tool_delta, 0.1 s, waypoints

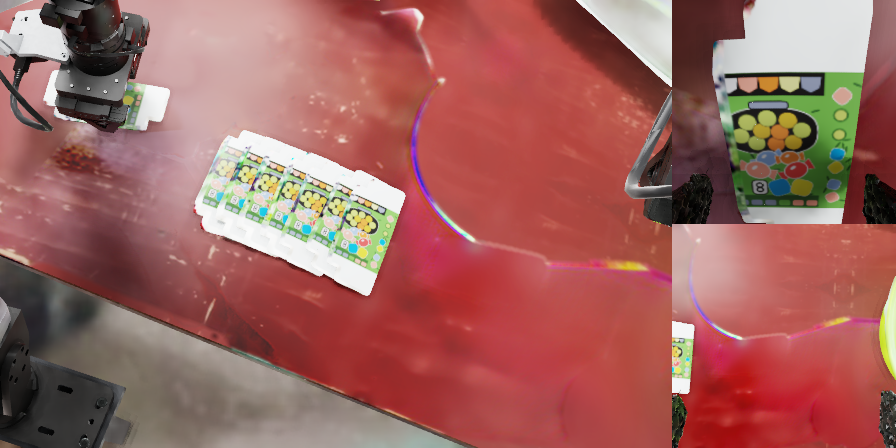R 334 394 184, 14 88 45, 96 -1 -28, 94. L -147 682 393, -1 100 2, 13 -2 99, 74. Camera 705, 14 93 35, 99 -15 0

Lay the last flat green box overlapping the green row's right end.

R500500500 L500503505500500500501
